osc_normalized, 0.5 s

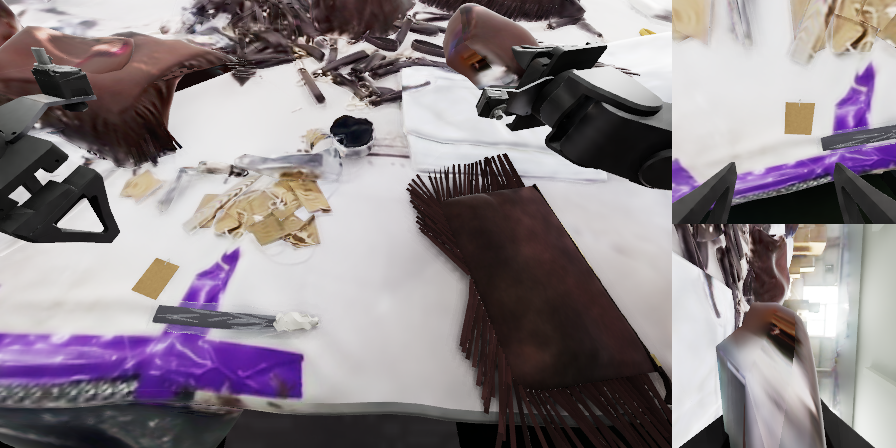R 619 -224 143, 96 28 -6, 6 1 100, 32. L 345 286 120, 4 0 -100, -28 -96 -1, 70. Base. Camera 218 23 337, 52 1 -86, 2 -100 0

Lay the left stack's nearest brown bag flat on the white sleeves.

[0.018, -0.183, -0.130, -0.031, 0.060, -0.054, 1.00, -0.041, -0.024, -0.045, -0.037, -0.040, -0.006, -0.41, 0.000, 0.000, -0.005]
